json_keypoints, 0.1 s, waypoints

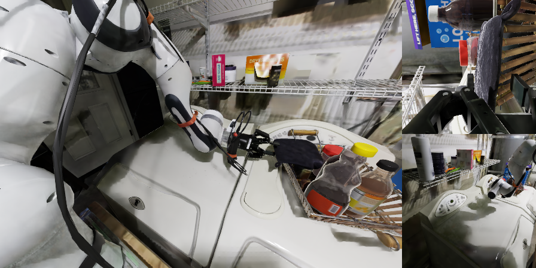R 568 -367 101, 12 -99 -9, -3 9 -100, 49. Camera 62 -322 441, 74 44 -51, 48 -87 -6
{"arm": {"points": [553.4, -248.3, 112.7, 569.4, -370.0, 135.6, 567.5, -363.6, 67.1]}}

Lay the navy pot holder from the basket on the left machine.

{"arm": {"points": [559.3, -254.7, 109.3, 578.2, -375.7, 133.7, 577.0, -370.1, 64.9]}}
